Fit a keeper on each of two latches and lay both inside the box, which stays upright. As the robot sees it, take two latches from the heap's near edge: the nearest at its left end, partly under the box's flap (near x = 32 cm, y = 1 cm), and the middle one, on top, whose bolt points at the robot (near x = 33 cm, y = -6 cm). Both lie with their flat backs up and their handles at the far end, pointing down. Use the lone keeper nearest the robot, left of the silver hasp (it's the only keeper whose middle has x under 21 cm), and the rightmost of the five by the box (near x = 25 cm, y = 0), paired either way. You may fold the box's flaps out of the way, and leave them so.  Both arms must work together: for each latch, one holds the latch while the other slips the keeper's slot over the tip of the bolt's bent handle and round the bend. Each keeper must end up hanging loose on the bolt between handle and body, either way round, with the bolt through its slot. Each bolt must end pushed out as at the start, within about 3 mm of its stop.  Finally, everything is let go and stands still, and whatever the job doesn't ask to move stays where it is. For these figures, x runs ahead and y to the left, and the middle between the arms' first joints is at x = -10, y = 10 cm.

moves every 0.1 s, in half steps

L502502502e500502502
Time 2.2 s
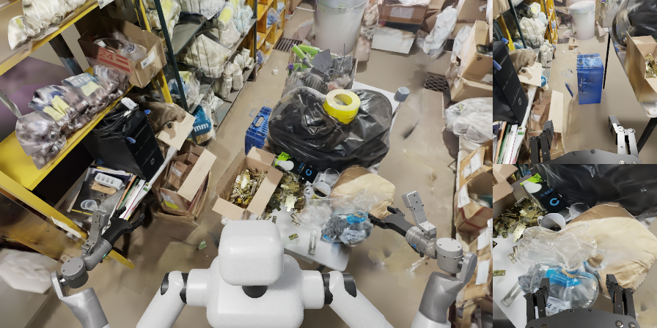C556 R610730353471559575593501536072e609734239 L393732356535530589593500463073e405740231

L507506505500502498500e497510507
L516514510501506494500e496522513
L529520518501510492500e493532519
L538524524500512490500e490542528
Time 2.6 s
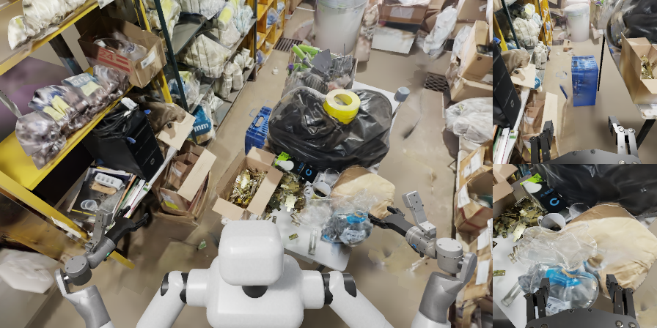C556 R610730353471559575593501536072e609734239 L396735358540528587591496459073e404745234

L549526531502516489500e488550536
L562526535504520489500e489556544
L575524539504522489500e487560555
L588520543502526489500e484560565
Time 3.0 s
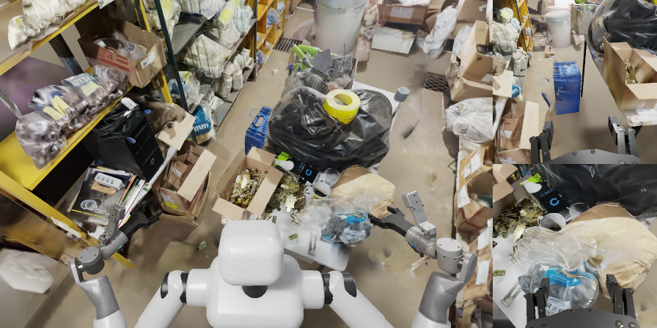C556 R610730353471559575593501536072e609734239 L408741365553524581585491448073e401756243

L600514545503530491500e482558576
L611506545505534495500e481556584
L618500542506536499500e482550592
L623494537507536503500e481542598
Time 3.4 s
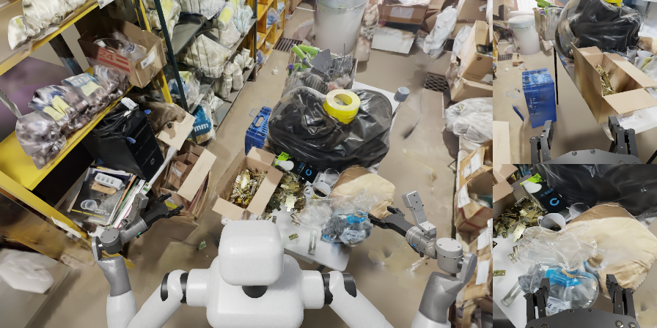C556 R610730353471559575593501536072e609734239 L430743373570521568571490430073e398766260

L628490530507538507500e482534604
L629488522506538513500e483524608
L624486517507536517500e482512612
L619486509509536521500e483500610
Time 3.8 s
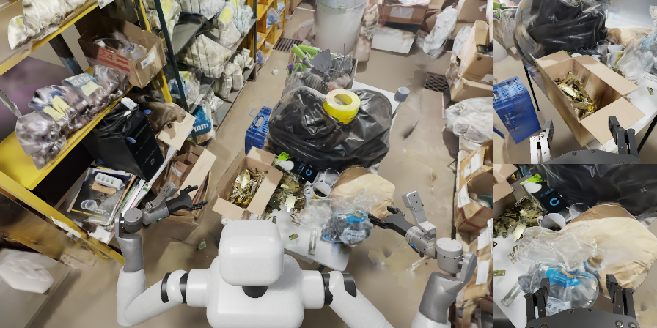C556 R610730353471559575593501536072e609734239 L454742378583527550552499414073e395770281

L610490503510534527500e483490608
L597492499511530531500e484478604
L584494495511526533500e483468598
L572500495512522535500e484460590
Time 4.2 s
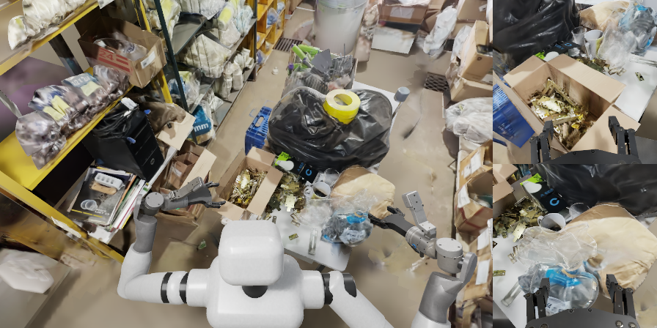C556 R610730353471559575593501536072e609734239 L472742378583542536533514407073e391766300

L558506495512518535500e487454581
L544508497512514535500e487450573
L533510501512510535500e488446565
L521510503512506535500e487444557
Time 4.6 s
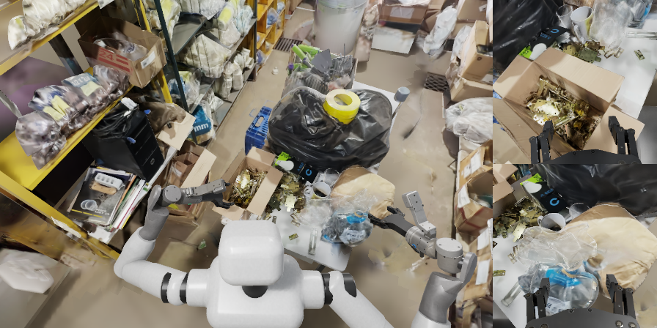C556 R610730353471559575593501536072e609734239 L480745378574559533520527406073e389756314

L511510504511504533500e489446546
L503508508511502531500e490448538
L497508509510500527500e491452530
L493506509510498523500e491458522
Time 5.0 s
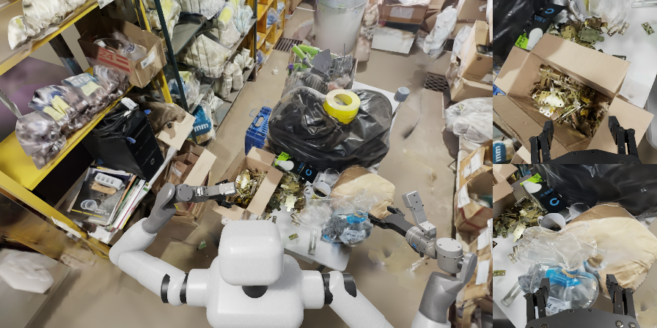C556 R610730353471559575593501536072e609734239 L481746380562569537514536408073e387747321

L489506508507498519500e492464515
L491504508506498515500e494470511
L491502506506498511500e495478507
L494500503503498508500e497486505
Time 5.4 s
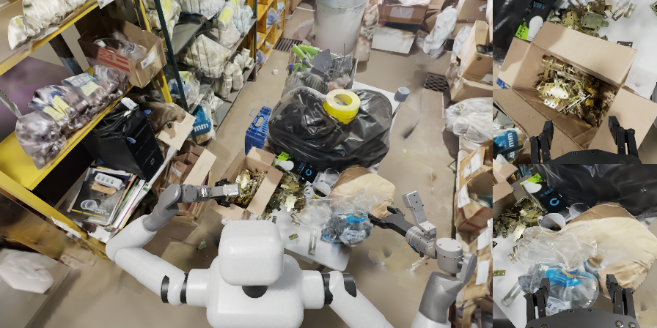C556 R610730353471559575593501536072e609734239 L479747381554574541511542410073e386742324

Le498494502
hold
hold
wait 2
L504502501500502500500e502502502
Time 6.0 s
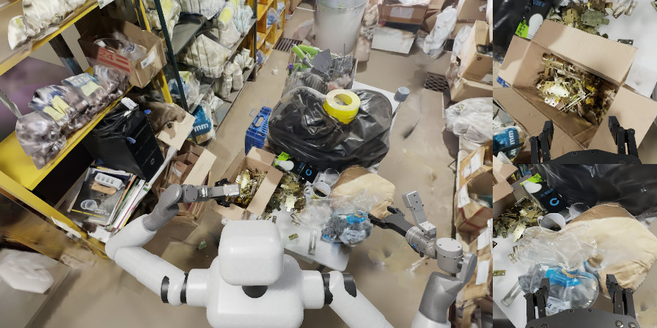C556 R610730353471559575593501536072e609734239 L479747382553574541511542410073e386741325

L518504499500506500500e510502513
L540506500498510500500e521502529
L561510498498514500500e532500546
L578514494499518504500e544496558
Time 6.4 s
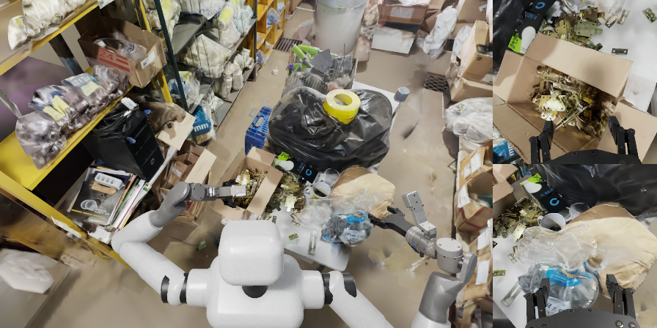C556 R610730353471559575593501536072e609734239 L486749381555575537505542409073e390741329

L591518487499524508500e555488568
L602524480500528512500e565478575
L607530475503530518500e575468575
L606538469508530523500e585456575
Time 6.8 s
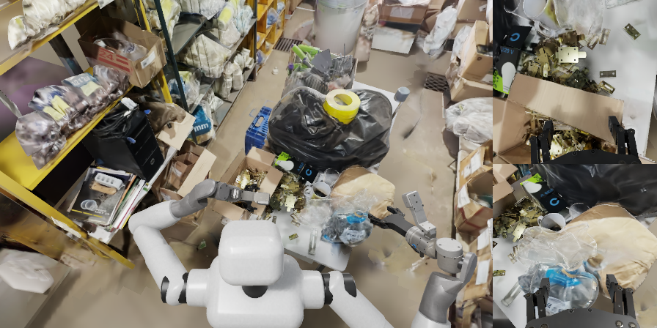C556 R610730353471559575593501536072e609734239 L508755377554580527482542411073e404736345

L602546465511532531500e592444570
L588556468516532536500e599432563
L573562472521530541500e602424553
L554564483527526544500e604420540
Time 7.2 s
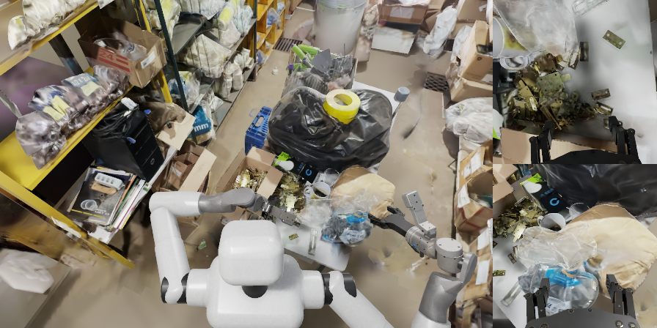C556 R610730353471559575593501536072e609734239 L525766371537588528453544423073e423723356

L536562494532524546500e601418526
L518560509534520545500e595420513
L504550526535516543500e590424504
L494538535535514539500e580430495
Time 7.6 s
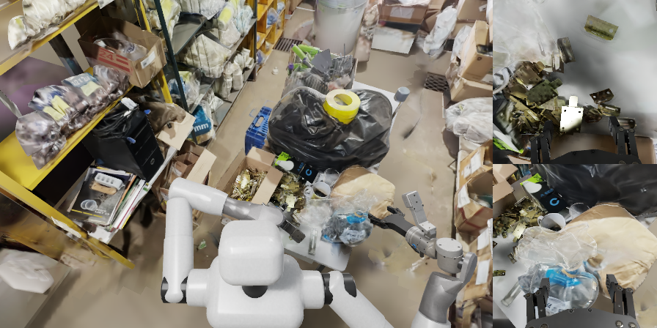C556 R610730353471559575593501536072e609734239 L528777372515588545431542441073e442708359

L488526540532512535500e567440489
L486516541529510528500e557454487
L487510532522506521500e541466489
L491504522512502512500e525480492
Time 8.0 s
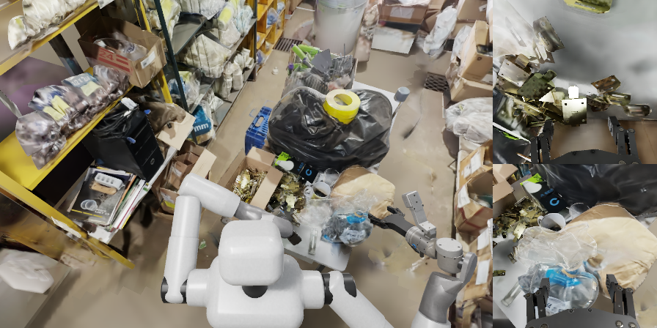C556 R610730353471559575593501536072e609734239 L525780379503581559420537452073e452700357

L498500511505500505500e512492496
hold
hold
hold
hold
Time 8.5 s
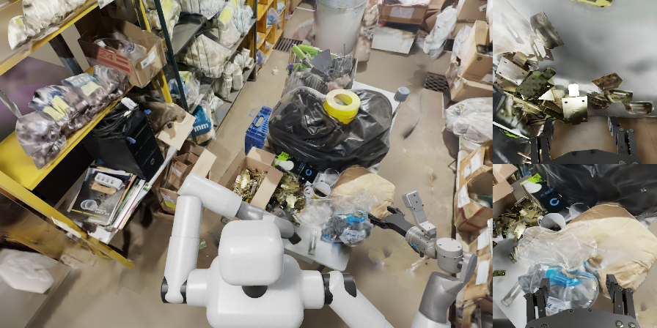C556 R610730353471559575593501536072e609734239 L525780380502580560420537453073e453699357

L500504510502500502476
L498510523502500502475
L496512527502500502483
L494514525e506490497
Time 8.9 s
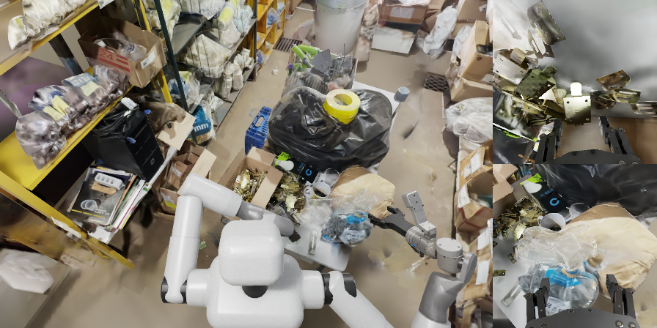C556 R610730353471559575593501536072e609734239 L525782384501580561419537453049e453699357

L494514527502498502500e507486495
L495506529507498503500
L496512523
L498516523
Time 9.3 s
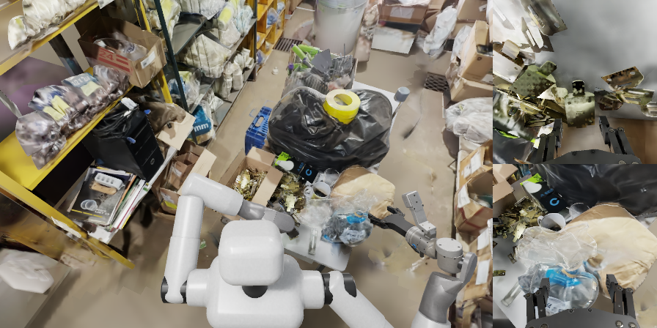C556 R610730353471559575593501536072e609734239 L524784389500578563419537454049e454698357

L497520519
L496518515
L497514509
L497512507
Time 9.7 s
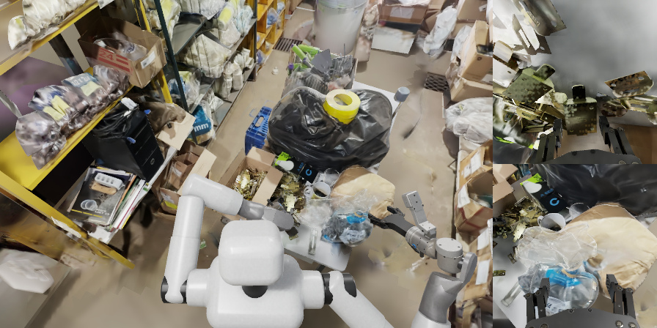C556 R610730353471559575593501536072e609734239 L524787391500578563419537454049e454701357

L499508504500500500460
L498504502500500500460
L500502502500500498461
L500502500498500498461
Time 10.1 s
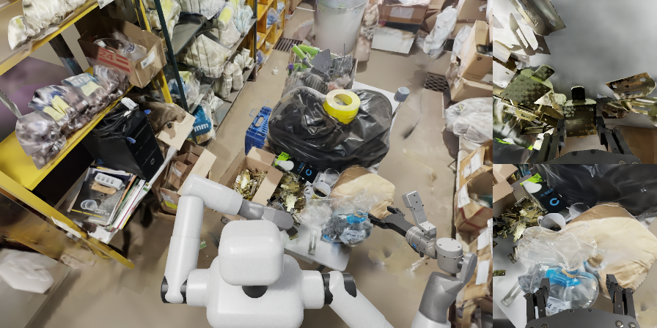C556 R610730353471559575593501536072e609734239 L524787392500578563419537454040e454701357

L498502500498500500461
L499494494e501488496
L498486488
L501480484
